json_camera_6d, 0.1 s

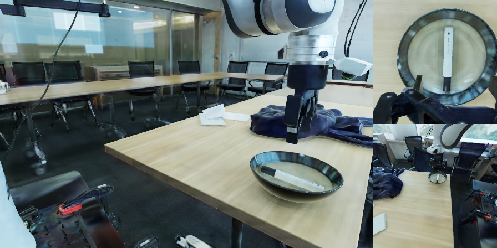R 257 33 516, 2 96 28, -67 22 -71, 90. Camera 321, 0 -96 -29
{"arm": {"position": [0.257, 0.033, 0.516], "rotation": [0.746, 0.172, -0.643, -0.665, 0.217, -0.714], "gripper": 0.090}}

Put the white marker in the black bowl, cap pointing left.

{"arm": {"position": [0.251, 0.022, 0.514], "rotation": [0.746, 0.198, -0.636, -0.666, 0.214, -0.715], "gripper": 0.090}}
